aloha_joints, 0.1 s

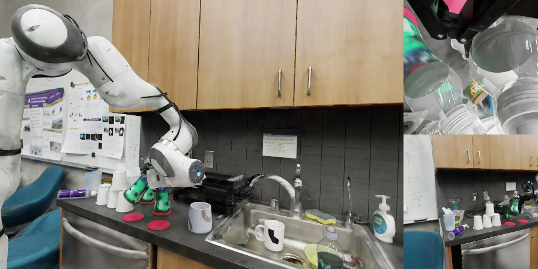R joints -36 4 6 -136 79 97 79, 514 -13 312, 43 88 -22, -63 46 63, 68. Camera -163 -563 499, 91 41 0, 41 -91 4
[-0.625, 0.074, 0.097, -2.382, 1.377, 1.695, 1.371, 0.77]

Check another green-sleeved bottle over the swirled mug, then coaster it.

[-0.580, -0.028, 0.136, -2.453, 1.354, 1.799, 1.193, 0.34]
